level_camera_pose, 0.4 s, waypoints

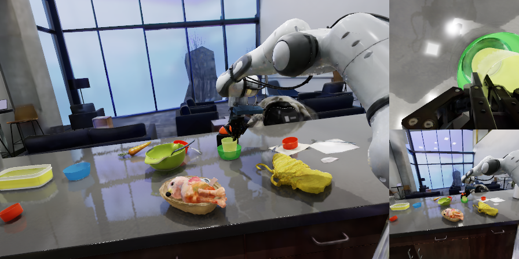R 163 347 1030, -12 99 -4, -94 -12 -32, 5. Camera 425, -3 25 97, 99 11 0
R541587507488599496406488468005

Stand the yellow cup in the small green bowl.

R541587507488599496406488468034
